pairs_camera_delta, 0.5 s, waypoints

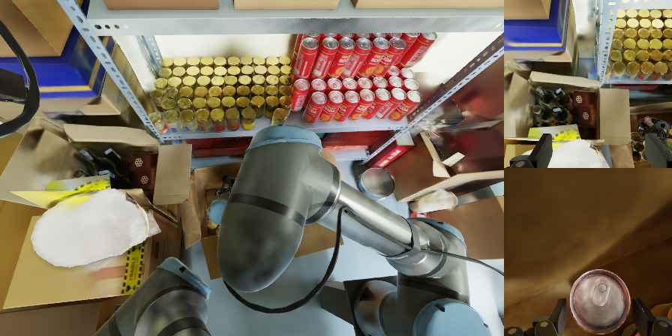R -76 107 961, 9 -11 99, 97 25 -6, 67. L -337 -90 281, -10 -8 99, 99 -7 9, 87. Camera 1026, 4 -42 -91

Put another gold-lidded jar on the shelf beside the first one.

R: position x=+2 y=-16 z=-34 grip=+1
